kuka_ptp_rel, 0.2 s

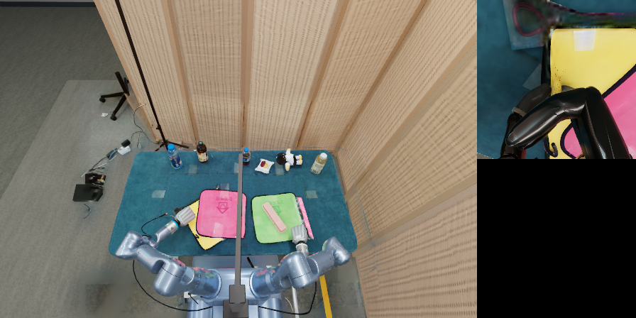R joints 22 -91 -15 -95 -53 91 -63, 257 -369 13, 0 2 -100, 99 16 0, 9, tips -25 100 101, -44 115 130, -48 85 91, -60 85 75, -70 83 58. L joints -32 -84 2 -64 103 57 26, 373 286 14, 0 0 -100, 57 -82 0, 8, tips 26 98 106, 50 109 129, 49 82 88, 57 80 67, 73 82 57. Camera -132 4 1418, 55 -2 -83, -1 -100 1

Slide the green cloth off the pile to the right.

R: PTP_REL {A1 -2.57, A2 1.93, A3 -0.92, A4 2.04, A5 -0.71, A6 -0.22, A7 3.76}
R: GRIP(0.0)
L: GRIP(0.0)
